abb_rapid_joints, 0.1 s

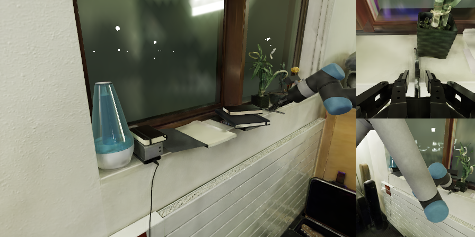R joints -219 -44 108 -197 -62 -26, 703 -243 25, 77 -1 -64, -2 -100 0, 28. Camera 239 743 288, 74 -60 -30, -64 -77 -2
MoveAbsJ [-218.7,-44.0,108.0,-197.4,-62.0,-26.4], vmax, fine, tool0;
g_MoveTo 28.0;

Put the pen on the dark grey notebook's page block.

MoveAbsJ [-218.4,-43.3,107.3,-197.6,-62.2,-26.2], vmax, fine, tool0;
g_MoveTo 0.1;
